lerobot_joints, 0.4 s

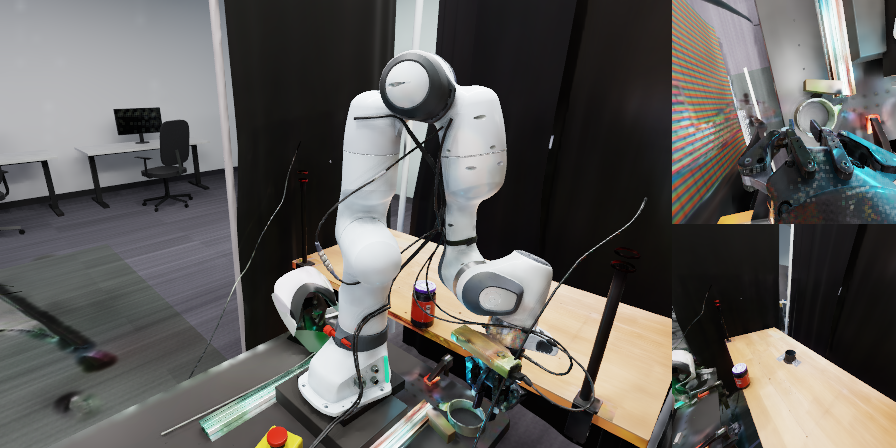R joints -31 2 -32 -169 -27 161 -28, 120 -252 43, -21 3 -98, 16 99 0, 34. Camera -542 -565 696, 60 73 -34, 77 -63 0
{"j1.pos": -30.7, "j2.pos": 1.9, "j3.pos": -31.7, "j4.pos": -168.9, "j5.pos": -26.7, "j6.pos": 161.0, "j7.pos": -27.7, "grip.pos": 39}

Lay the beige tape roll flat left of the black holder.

{"j1.pos": -31.3, "j2.pos": 2.3, "j3.pos": -31.9, "j4.pos": -168.5, "j5.pos": -25.8, "j6.pos": 161.4, "j7.pos": -29.4, "grip.pos": 38}
